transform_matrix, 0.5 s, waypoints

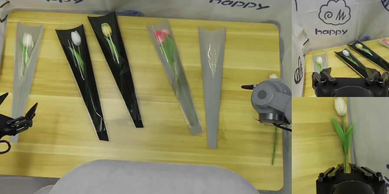R 301 -446 51, -2 -37 -93, -8 -93 37, 17. L 301 325 233, 79 -23 -57, -28 -96 0, 89. Camera 107 -29 1122, 24 1 -97, 5 -100 0
right matrix: 0.997 -0.079 -0.024 0.301 -0.082 -0.927 -0.367 -0.446 0.006 0.367 -0.930 0.051; gripper: 0.017
left matrix: 0.545 -0.280 0.790 0.301 -0.158 -0.960 -0.231 0.325 0.823 0.001 -0.568 0.233; gripper: 0.089

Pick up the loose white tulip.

right matrix: 0.997 -0.072 -0.031 0.298 -0.078 -0.918 -0.388 -0.464 -0.001 0.389 -0.921 0.011; gripper: 0.016
